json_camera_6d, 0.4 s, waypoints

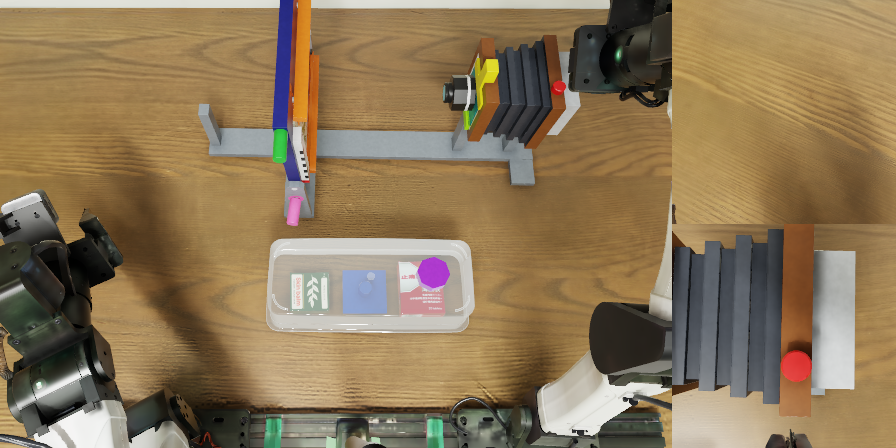R 295 -184 655, 0 -19 98, 100 1 0, 0. L -343 7 697, -37 -58 72, 91 -40 15, 70. Camera 890, 1 -33 -94
{"right": {"position": [0.295, -0.184, 0.655], "rotation": [0.009, -0.982, -0.189, 1.000, 0.009, 0.001], "gripper": 0.000}, "left": {"position": [-0.343, 0.007, 0.697], "rotation": [-0.200, -0.711, -0.674, 0.906, -0.397, 0.149], "gripper": 0.070}}

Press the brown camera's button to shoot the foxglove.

{"right": {"position": [0.297, -0.187, 0.682], "rotation": [0.010, -0.981, -0.193, 1.000, 0.011, 0.000], "gripper": 0.000}, "left": {"position": [-0.343, 0.007, 0.698], "rotation": [-0.201, -0.712, -0.673, 0.905, -0.398, 0.150], "gripper": 0.070}}
